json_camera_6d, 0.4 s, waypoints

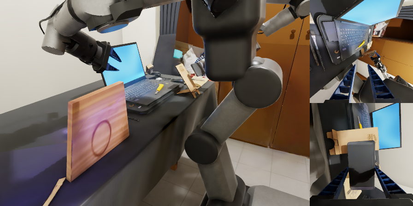R 258 -197 1178, -80 45 39, -47 -88 3, 78. L -154 -159 869, 50 22 83, 19 -97 14, 35. Camera 402, 0 -92 -38
{"right": {"position": [0.258, -0.197, 1.178], "rotation": [-0.360, 0.162, -0.919, -0.474, -0.880, 0.030], "gripper": 0.078}, "left": {"position": [-0.154, -0.159, 0.869], "rotation": [-0.841, -0.089, 0.534, 0.194, -0.970, 0.144], "gripper": 0.035}}

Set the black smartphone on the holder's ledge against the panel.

{"right": {"position": [0.238, -0.158, 1.139], "rotation": [-0.366, 0.206, -0.907, -0.492, -0.871, 0.000], "gripper": 0.065}, "left": {"position": [-0.154, -0.159, 0.869], "rotation": [-0.841, -0.088, 0.534, 0.193, -0.971, 0.144], "gripper": 0.036}}
